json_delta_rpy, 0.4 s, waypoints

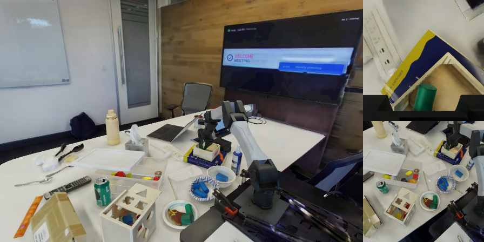R 492 -269 96, 44 -1 -90, -48 -85 -22, 30. Camera -168 566 649, 68 -66 -33, -69 -73 3

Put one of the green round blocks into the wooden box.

{"arm": {"position": {"x": -5.9, "y": 1.5, "z": -19.3}, "rotation": {"roll": 0.6, "pitch": 2.2, "yaw": -2.0}, "grip": 0.27}}
